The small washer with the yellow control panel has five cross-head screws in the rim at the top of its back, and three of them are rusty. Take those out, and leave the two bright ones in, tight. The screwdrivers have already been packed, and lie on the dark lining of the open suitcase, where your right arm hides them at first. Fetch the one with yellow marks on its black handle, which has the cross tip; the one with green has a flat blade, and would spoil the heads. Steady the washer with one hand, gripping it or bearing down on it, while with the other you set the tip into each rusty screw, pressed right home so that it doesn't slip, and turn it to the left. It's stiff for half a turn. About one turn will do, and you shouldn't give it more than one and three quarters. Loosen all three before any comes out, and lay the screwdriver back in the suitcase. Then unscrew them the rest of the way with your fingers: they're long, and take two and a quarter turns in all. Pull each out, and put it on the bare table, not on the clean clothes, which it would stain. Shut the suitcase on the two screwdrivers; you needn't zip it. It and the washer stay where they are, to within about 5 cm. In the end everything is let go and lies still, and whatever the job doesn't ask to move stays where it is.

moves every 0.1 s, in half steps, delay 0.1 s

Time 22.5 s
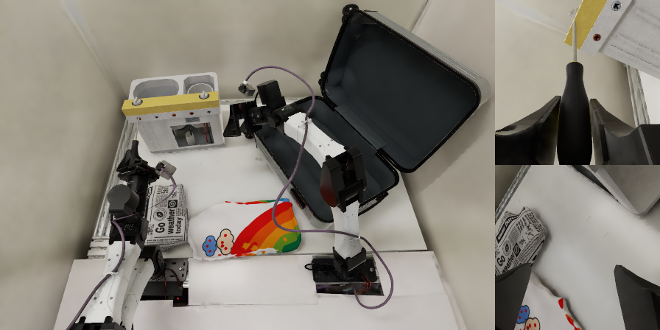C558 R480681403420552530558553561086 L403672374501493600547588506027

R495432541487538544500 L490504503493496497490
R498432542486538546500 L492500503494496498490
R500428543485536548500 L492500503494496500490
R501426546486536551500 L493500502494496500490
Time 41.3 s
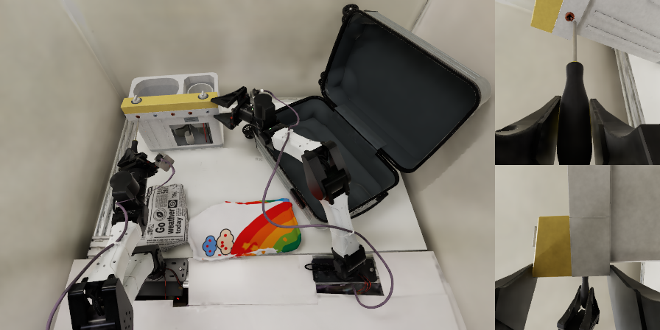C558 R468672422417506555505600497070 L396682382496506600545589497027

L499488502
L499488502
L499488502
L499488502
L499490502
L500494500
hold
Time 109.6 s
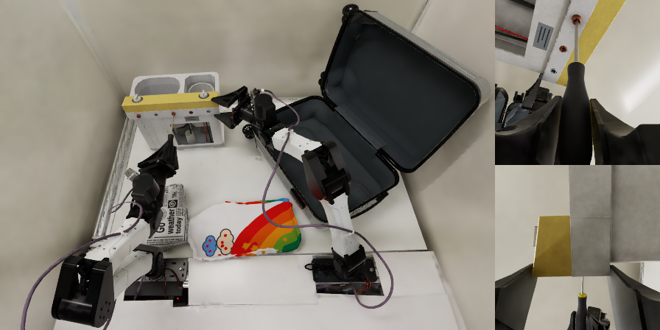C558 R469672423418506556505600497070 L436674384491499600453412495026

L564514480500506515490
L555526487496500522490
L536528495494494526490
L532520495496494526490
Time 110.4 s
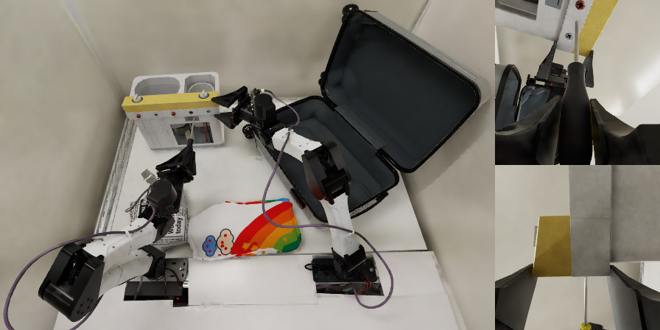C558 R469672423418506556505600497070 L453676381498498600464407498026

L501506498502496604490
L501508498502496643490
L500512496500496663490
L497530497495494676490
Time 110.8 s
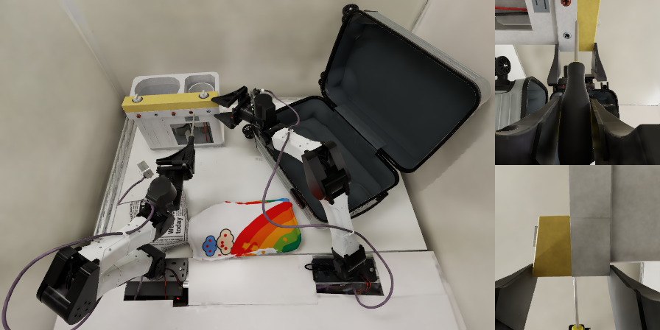C558 R469672423418506556505600497070 L453673382499491600509401491026

L497544497491492686490
L498548495490492688490
L493546495492490690490
L489542496493490693490
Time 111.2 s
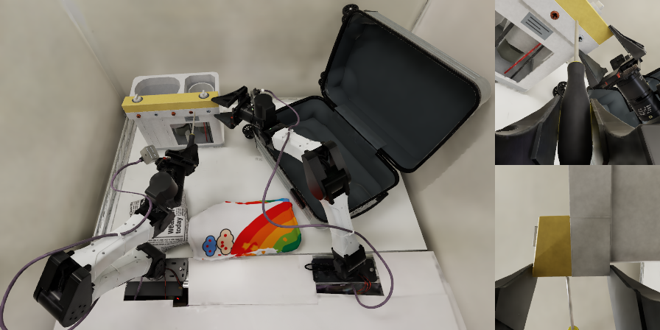C558 R469672423418506556505600497070 L453677382504490599576436491026

L484540498492488695490
L482534497494488695490
L480526496496490696490
L481518495498490695490
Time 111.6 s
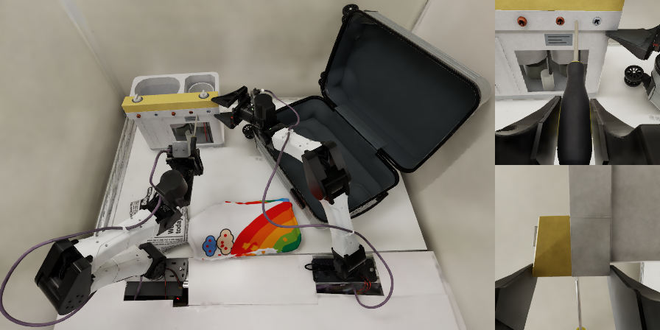C558 R469672423418506556505600497070 L450682382507496600599512493026

L483506495503492695490
L484496496505494693490
L487494495505494693490
L486496499504494648490
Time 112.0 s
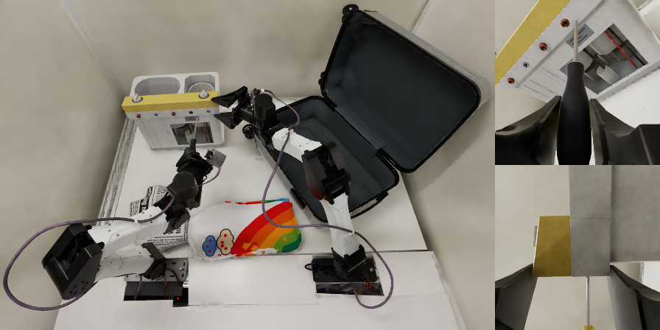C558 R469672423418506556505600497070 L446681382508501600560580494026

L484500502501492601490
L483506504497492561490
L483510506497492535490
L486510509496492520490
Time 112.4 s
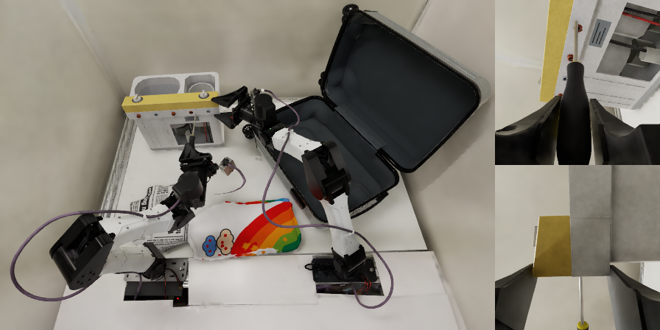C558 R469672423418506556505600497070 L444678383506502600526597496026

L487510506497492514490
L492508503498494510490
L494504498500496506490
L494504498500498506490
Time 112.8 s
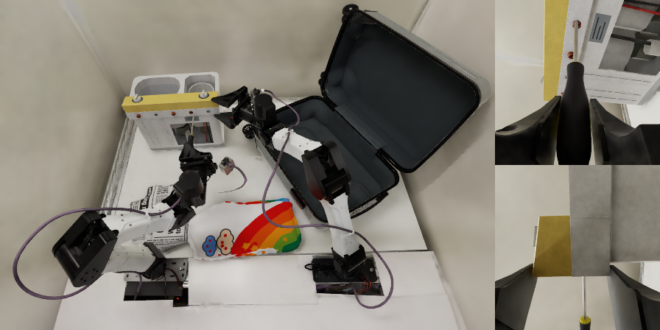C558 R469672423418506556505600497070 L443679385503503600523597496026

L494504498500498506490
L494504498498498506490
L494506498498498506490
L496506499
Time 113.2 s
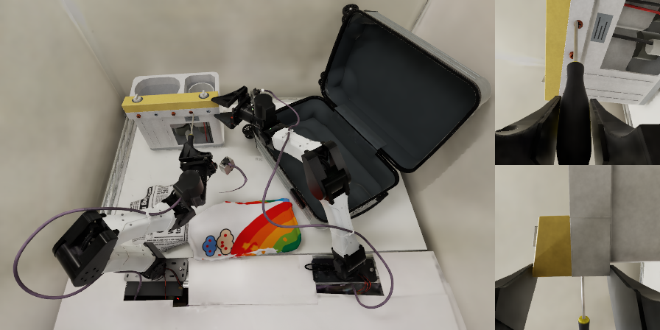C558 R469672423418506556505600497070 L443678385503503600522598497026

L496506499
L499508497
L499508497
L499508497
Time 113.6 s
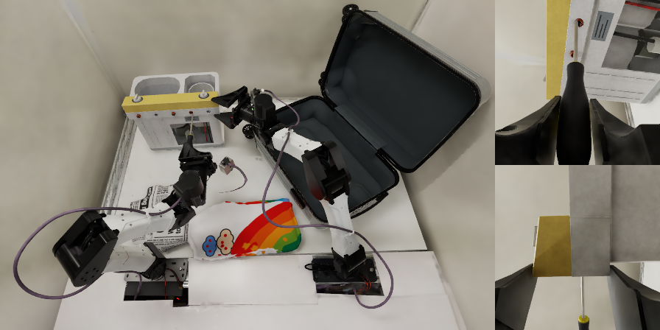C558 R469672423418506556505600497070 L442678384502503600521598497026

L501506498
L501508498
L497506503497498501490
L494506509497496501490
L494506510
L496506511
L499500508
L502496505
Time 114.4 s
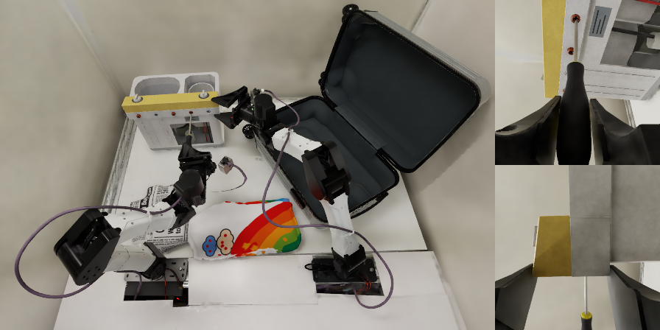C558 R469672423418506556505600497070 L441680385500504600520598496026

L503496503
L502496505
L502496505
L503496503
L503494503
L503492503
L502496501
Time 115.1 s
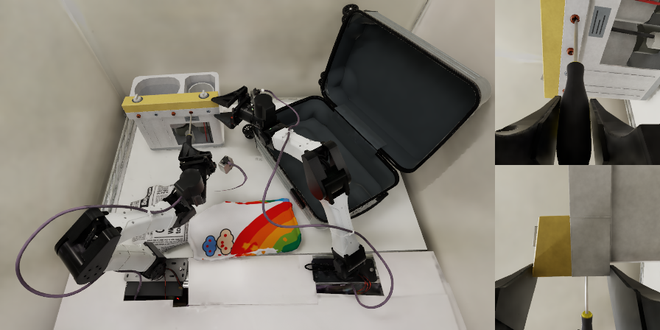C558 R469672423418506556505600497070 L442679386500504600520598496026

hold
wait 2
L501502503
L500502506499498502490
L500502506
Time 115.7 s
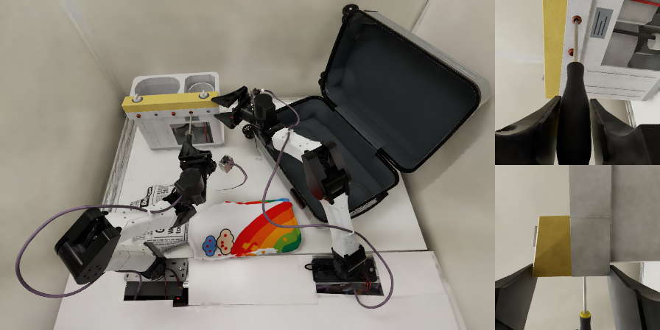C558 R469672423418506556505600497070 L442679386500504600520598496026

L500498504
L499496502
L500494500
L500496500
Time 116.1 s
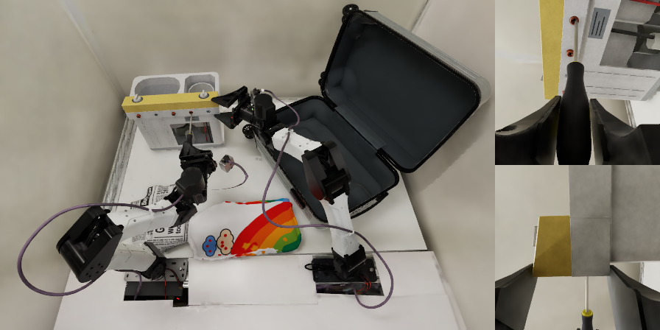C558 R469672423418506556505600497070 L442679386499504600520598496026

L500496500
L500496500
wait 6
L502498505
L504498512
L504498512
L503498510
L502500505
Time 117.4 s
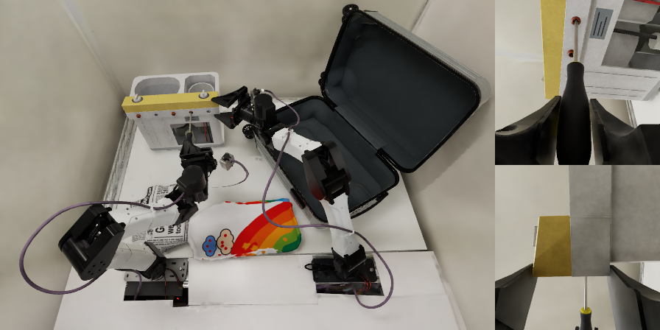C558 R469672423418506556505600497070 L442679388498505600519598496026

hold
hold
hold
hold
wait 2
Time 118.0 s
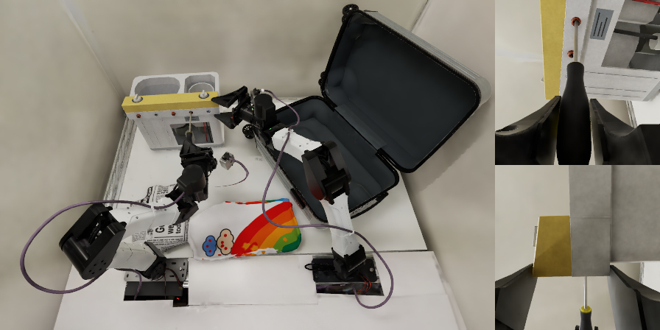C558 R469672423418506556505600497070 L442679388498505600519598496026

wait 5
L502500501500500483490
L502500501502500467490
L503500499502500451490
L503498499504500441490
L503498499503500437490
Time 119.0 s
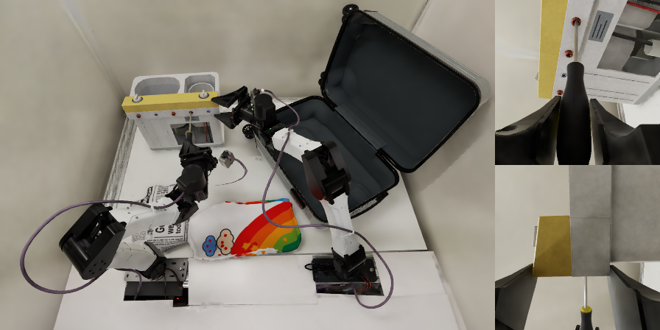C558 R469672423418506556505600497070 L442680388498503600534594498026

L503498499502502434490
L503498499502502434490
L503498499501502432490
L503498499502500430490
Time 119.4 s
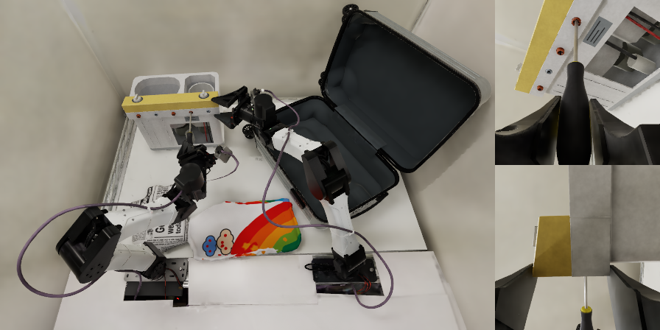C558 R469672423418506556505600497070 L443681388499502600557582499026

L503498499503500428490
L503498499503500428490
L503498499503500428490
L503498499503500428490
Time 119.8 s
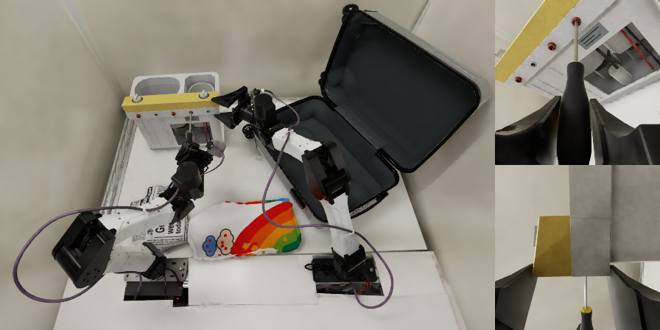C558 R469672423418506556505600497070 L444682388499500600577563501026

L503498499503500428490
L503498499503500428490
L503498499503500428490
L503498499503500426490
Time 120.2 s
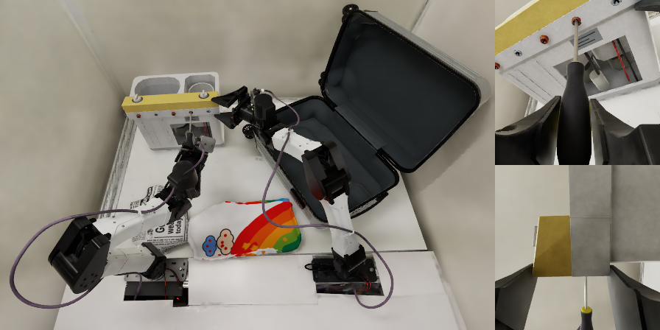C558 R469672423418506556505600497070 L445683388499499600592539502026

L503498499503500426490
L503498499503500426490
L503498499503500426490
L503498499503500426490
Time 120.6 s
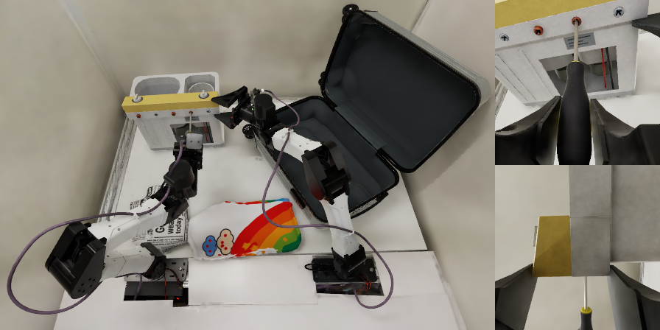C558 R469672423418506556505600497070 L446683388498499600599512502026

L503498499504500424490
L501500498506500425490
L501500498506500425490
L501500498506500425490
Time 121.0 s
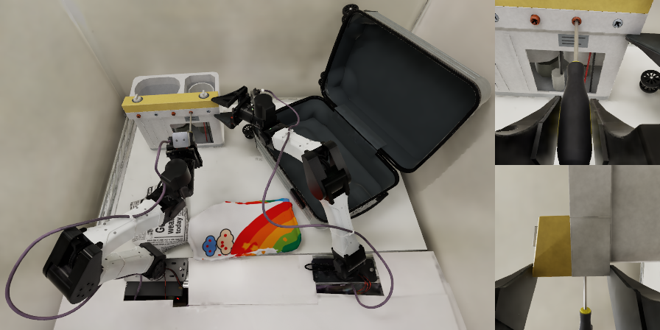C558 R469672423418506556505600497070 L448682388497498600599484503026

L501500498507500423490
L500500500507500423490
L500500500507500423490
L500500500506500425490
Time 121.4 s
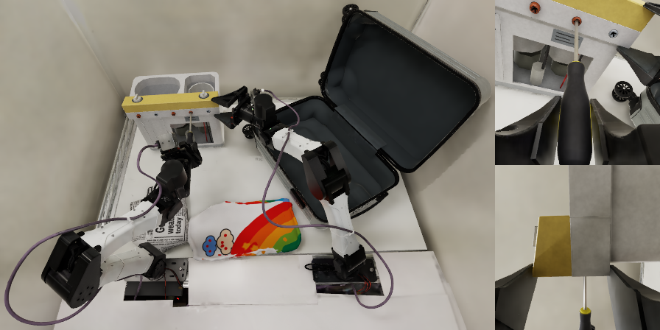C558 R469672423418506556505600497070 L449682388495498600590456503026

L500500500506500425490
L500500500506500425490
L500502500507500423490
L500502500507498423490
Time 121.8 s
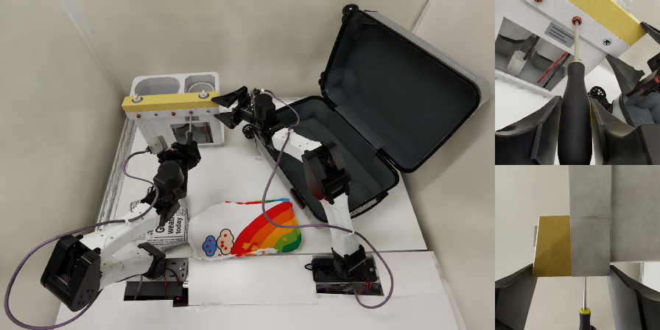C558 R469672423418506556505600497070 L450681388494498600574433503026

L500500500507498423490
L500500500507498423490
L500500500506500425490
L498502499506500425490
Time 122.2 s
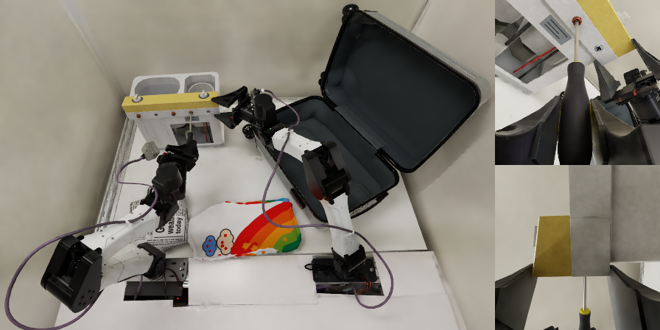C558 R469672423418506556505600497070 L451680388492497600551414502026

L498500499506500425490
L498502499506500425490
L498502499506500425490
L498502499506500425490
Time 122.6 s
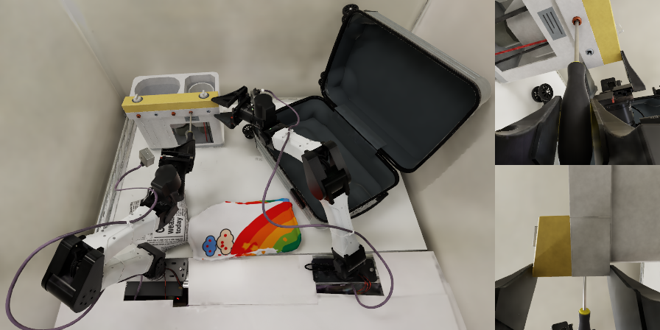C558 R469672423418506556505600497070 L452678388491498600524403500026

L498502499506500425490
L498500499505500427490
L498500499505500427490
L497500501505500427490
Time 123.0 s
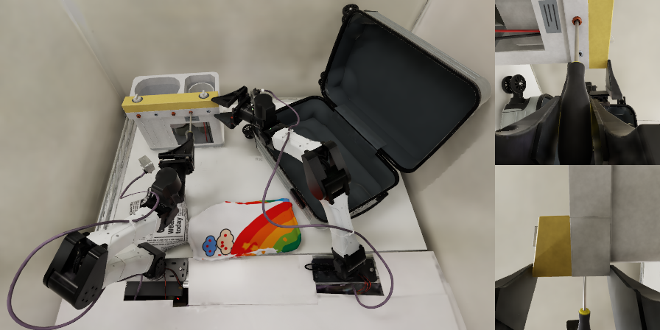C558 R469672423418506556505600497070 L452677388490499599495400498026

L497502501505500427490
L496500499506500425490
L496496499506498425490
R500500496 L494498483506500442490
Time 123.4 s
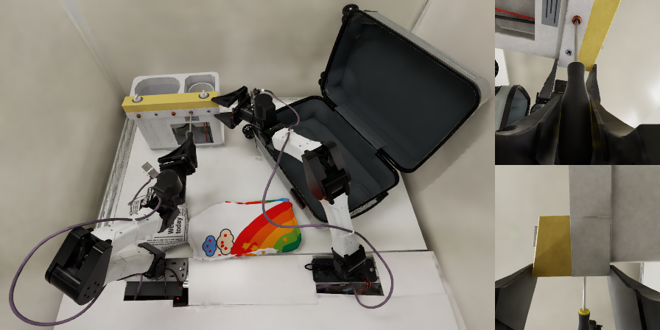C558 R469672423418506557505600498070 L452675388490499599466406496026

R500500496 L492504471505502459490
R498502495 L491508464504502474490
R498502495 L493512458503510493490
R498500499 L496514455502516507490
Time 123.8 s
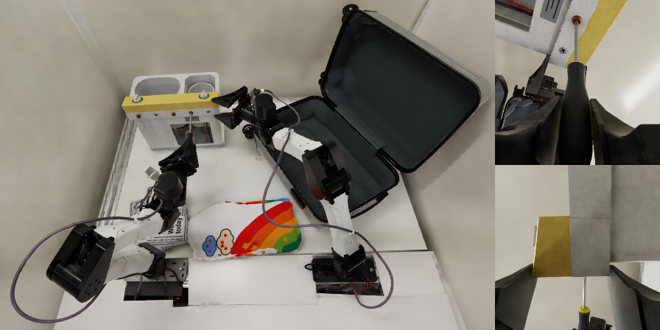C558 R469672422415506553505600497070 L451675387491500600454411495026

R500500506500506500490 L501512460503518510490
R503500508503506499490 L504514474501512552490
R500500504 L503532488496502597490
R502502505 L500542494493496633490
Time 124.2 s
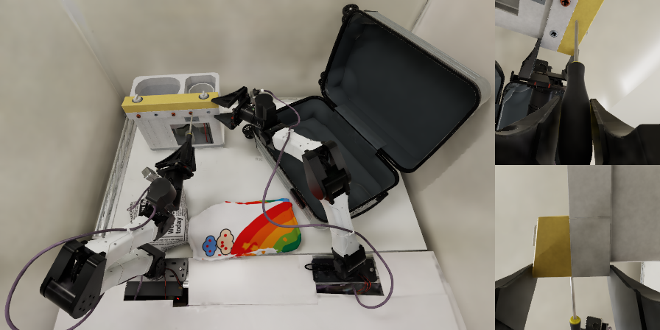C558 R469672422416506554505600497070 L452673382499493600466406493026

R502500505 L498536493494494650490
R502500505 L497526497498494658490
R502500505 L494520500498494663490
R503500503 L494524500499492665490
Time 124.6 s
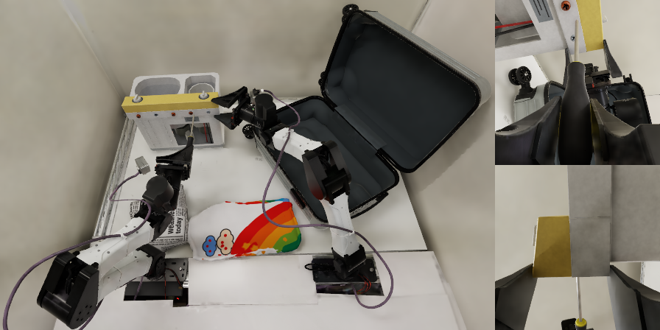C558 R469672422416506554505600497070 L452677382502492600532406491026

R501500503 L493526497499492667490
L491526496500490668490
L484522498501488666490
R502500505 L478520500501486666490
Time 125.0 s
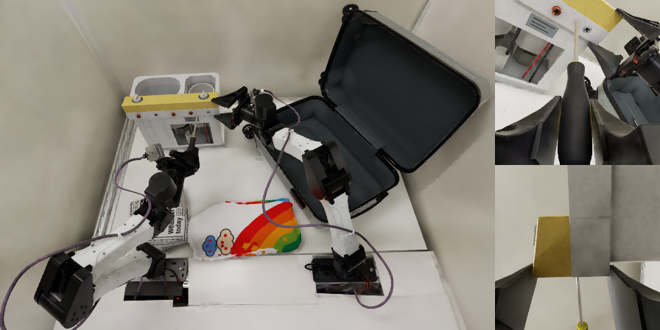C558 R469672422416506554505600497070 L452681381510492599587453488026

R503500503 L477516499503484667490
R503500503 L475510499505484667490
L475506497506486666490
L475494497509486663490
